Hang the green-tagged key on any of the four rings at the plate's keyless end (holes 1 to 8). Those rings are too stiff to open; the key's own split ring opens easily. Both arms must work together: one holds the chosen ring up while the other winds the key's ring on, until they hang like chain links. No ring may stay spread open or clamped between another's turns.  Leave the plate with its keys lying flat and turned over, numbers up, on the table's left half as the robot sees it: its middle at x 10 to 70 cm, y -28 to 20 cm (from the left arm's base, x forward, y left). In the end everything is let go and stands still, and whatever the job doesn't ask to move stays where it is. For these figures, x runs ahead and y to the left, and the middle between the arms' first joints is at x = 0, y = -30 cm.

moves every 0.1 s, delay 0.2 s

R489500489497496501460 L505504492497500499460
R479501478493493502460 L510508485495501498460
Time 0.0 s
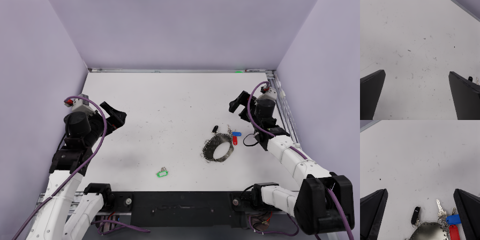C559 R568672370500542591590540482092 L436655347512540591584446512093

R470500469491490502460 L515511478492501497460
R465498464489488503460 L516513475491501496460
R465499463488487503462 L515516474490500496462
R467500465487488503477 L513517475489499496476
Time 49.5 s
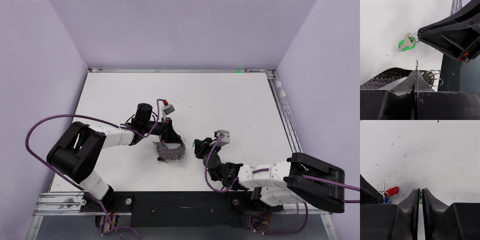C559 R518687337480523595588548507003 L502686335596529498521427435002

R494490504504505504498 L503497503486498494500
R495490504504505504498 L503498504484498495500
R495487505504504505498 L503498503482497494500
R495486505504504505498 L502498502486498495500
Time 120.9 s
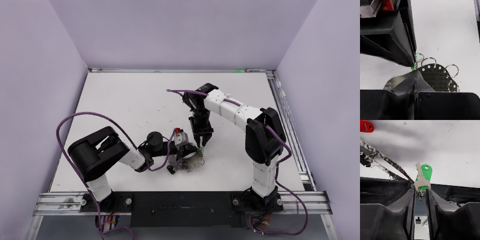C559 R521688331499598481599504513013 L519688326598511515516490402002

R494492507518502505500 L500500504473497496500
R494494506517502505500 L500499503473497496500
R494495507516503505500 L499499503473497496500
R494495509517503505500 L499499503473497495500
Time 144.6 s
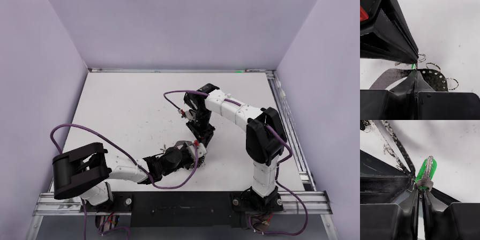C559 R522687328491595471581524554003 L521688323580530552550516415002

R491505507500497503499 L494501506501491501499
R492505506 L495502505502492501500
R492505506 L494502505502492501500
R492505505 L495502504502494501500
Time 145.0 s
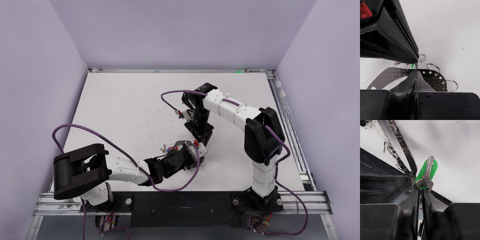C559 R522687328491596472577524559003 L521687324577529557555515418002

R494503504 L496500503502496501500
R495501503 L497498502501497500500
R496501502 L498498501
R497501501 L499498501
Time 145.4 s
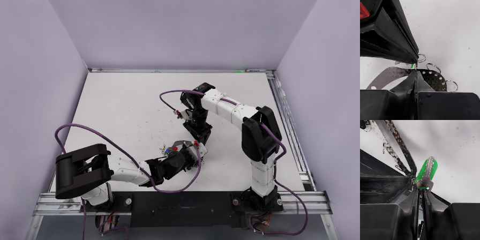C559 R521688329491595471576525560002 L520688325574530561559517421002

R498501501
R498501501
R498501501
R498501500
R498501500
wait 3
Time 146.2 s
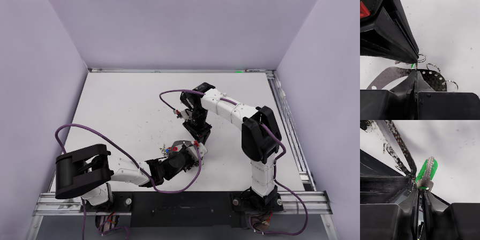C559 R520688330491595471576526560002 L519688325572530562560518422002

L501498500
L501498499505502504500
R500501500 L501498499510504508500
R501501499 L501499499514506511500
R502501498 L502498498517507514500
R502501497 L503499497518507515500
R503501496 L504499497519507515500
R503501497 L504500498519507515500
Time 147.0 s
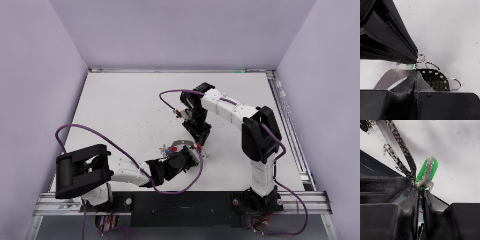C559 R520688330489595471575526560002 L519688325572530562554531422002

R504501498 L505500498519507515500
R505500498 L505499498520507515500
R505499497 L505499498520507515500
R505499497 L505499498520507515500
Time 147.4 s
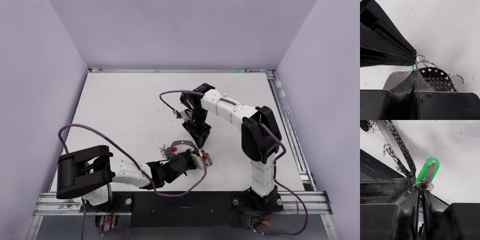C559 R519689329489595470575527560002 L519689325572530562544549425002

R505498498 L505498499520507515500
R505497498 L504498500520507515500
R505497498501500498499 L504498500520507515500
R505496498 L504497500521506515500
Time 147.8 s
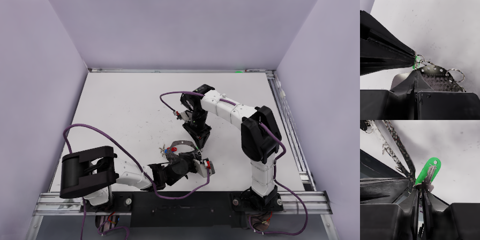C559 R520690329489595470576528559002 L519689324573531561530566431002

R505496498 L504497500521506515500
R505496498 L504497499521506514500
R505496497 L504498499521507514500
R505496497 L504498499520507514500
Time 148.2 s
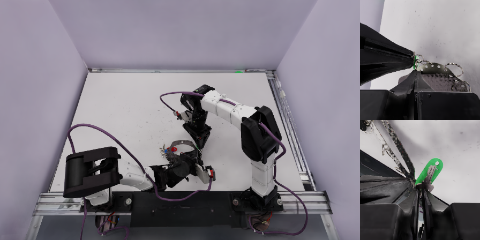C559 R520690329489595470576527559002 L519690324572531561515580441002

R505496496 L503498499520507514500
R504496497 L502497499516505510500
R503496498 L501497499511503506500
R501498498 L501498499507501503500
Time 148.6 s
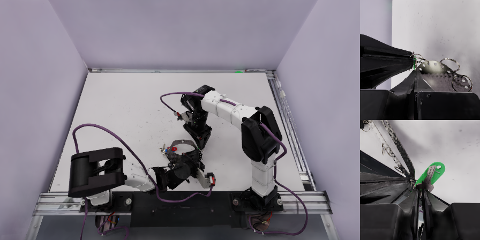C559 R521690328491595470576526560002 L520690324573531561500589454002

R501499498 L500499498505501501500
R501499498 L500500498504500500500
L500500498504500500500
hold
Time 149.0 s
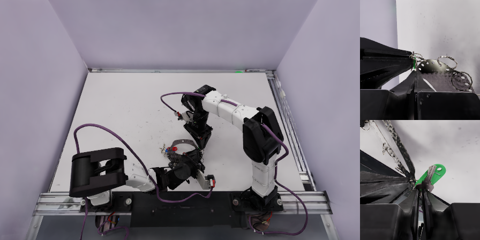C559 R521689328491595471576526560002 L520689324573531561496591459002

hold
hold
hold
hold
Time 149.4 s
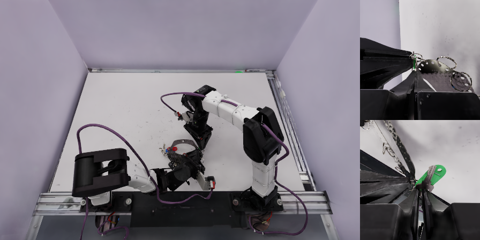C559 R521689328491595471576526560002 L520689324573529562496592462002

hold
hold
R500500500499500500514
R500500500499500500514
R500500500499500500512
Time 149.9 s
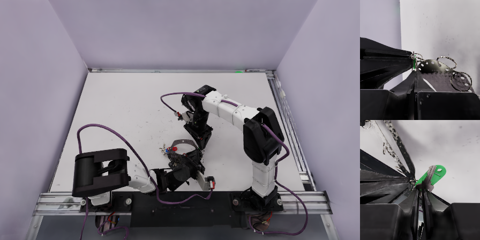C559 R521689328491595471576526560003 L520689324573528562496593462002

R497501502 L502501499
R496501503 L503504497498503501500
R496501503 L503504497498503501500
R496501503 L503504497498503501500
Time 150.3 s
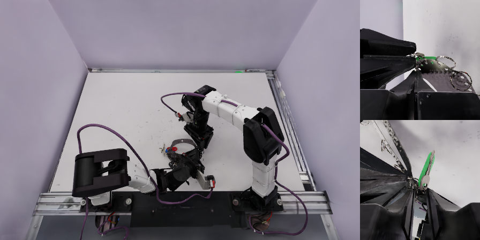C559 R522689327492595469576525560015 L520688324572527564498593464002

R497484508 L503504497498503501500
R499468513 L503504497498503501500
R505456520505504505500 L503504497498503502500
R514452522509508510500 L502505497498502502500
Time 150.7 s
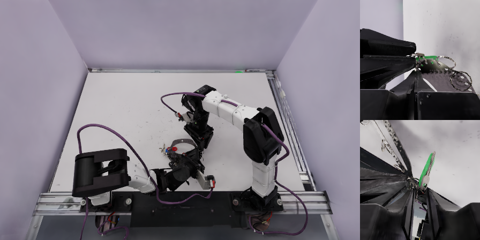C559 R522688327492595469576525560015 L520688325572526565498593464002

R530457521510512512500 L502505498498502502500
R537454521513513515500 L501505498498502502500
R539458518513511516500 L501504498
R538466516512509515500 L500503499
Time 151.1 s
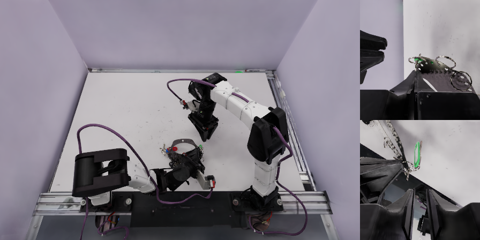C559 R526677335485596477580526555015 L520688324573527564498593463002

R528479512509505512500
R527486513508504511500
R525488513508503510500 L500498501
R526487513509503511500 L500497501
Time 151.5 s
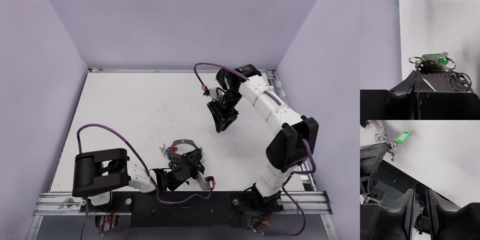C559 R539668339473596489583529547015 L520690324573529562495592462002

R517488511509502509500 L500497501
R513489510509500508500 L500497501
R509491510509499508500 L501497501
R510492511509500508500 L501498500
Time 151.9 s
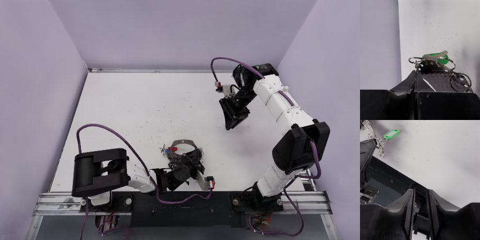C559 R548666341468594493584532543015 L520690324573530562495592462002

R511493511508501507500 L501498500
R508491510509500506500 L501498500
R506491509509500506500 L501498500
R506492509509500506500 L501498500
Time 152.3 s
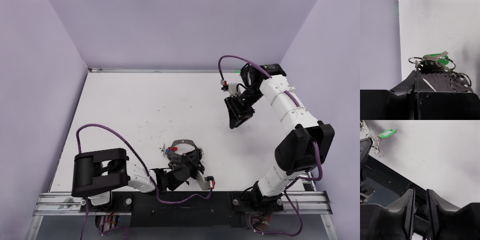C559 R552666342465593496584534542015 L520689324573529562495592462002

R506492509508500506500 L501498500
R506492509508500506500
R502492509508500505500
R500492508507500505500
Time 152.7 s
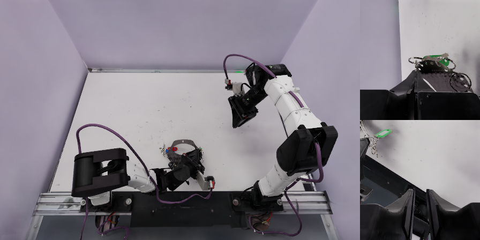C559 R555666343463593498584535542015 L520689324573529562496592462002

R498493507507499504500
R497493506507499504500
R498493506507499504500
R498493506507500504500
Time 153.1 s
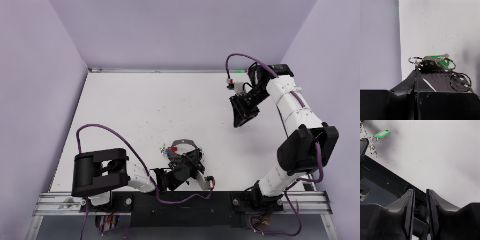C559 R556666343462593498584535542015 L520689324573529562496592462002

R498493506506500504500
R498495505504500503500
R498498503
R499500502
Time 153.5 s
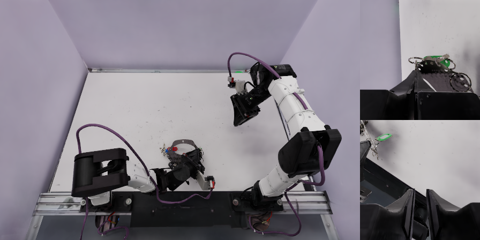C559 R556664344460591503583535544015 L520689324573529562496592462002

hold
hold
hold
hold
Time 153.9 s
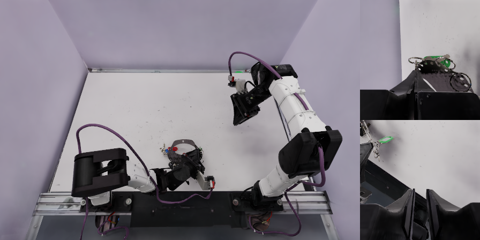C559 R555664345458591504582536544015 L520689324573529562496592462002

hold
hold
hold
hold
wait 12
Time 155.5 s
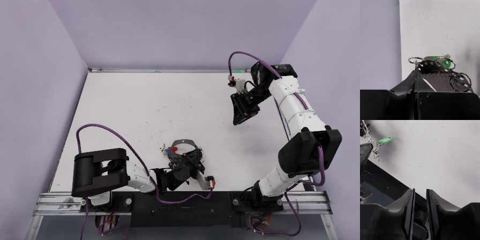C559 R555664345458591504582536544015 L520689324573529562496592462002

L492493500495496495500
L484485501491493490500
L476478502486491486500
L469481503482489485500
L463492504480488487500
L461504504478488490500
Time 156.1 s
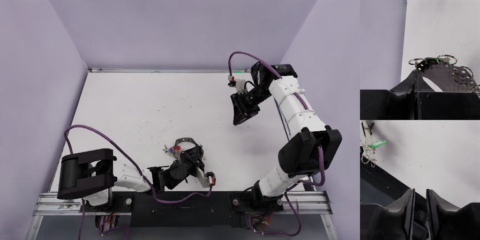C559 R555664345458591503582536544015 L519679324574521563511589457002

L462509504477488492500
L463509504476488492500
L465507505477488490500
L468505505479487489500
